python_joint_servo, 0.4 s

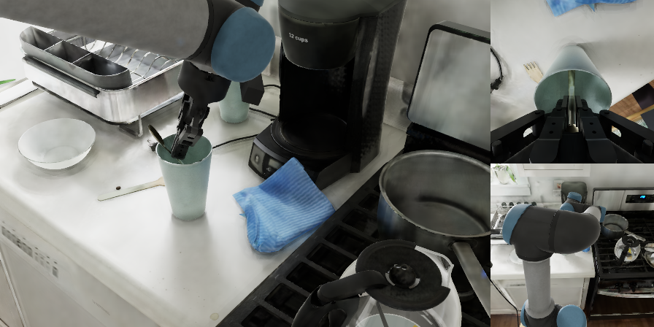R joints -187 -75 103 -101 -80 29, 495 123 134, -27 21 -94, -60 -80 -1, 7. Camera 68 -519 684, 52 60 -61, 75 -66 0
arm.servo_j([-3.256, -1.313, 1.803, -1.760, -1.389, 0.503])
arm.gripper.move(0.007)

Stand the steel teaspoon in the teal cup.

arm.servo_j([-3.258, -1.299, 1.817, -1.783, -1.393, 0.502])
arm.gripper.move(0.003)
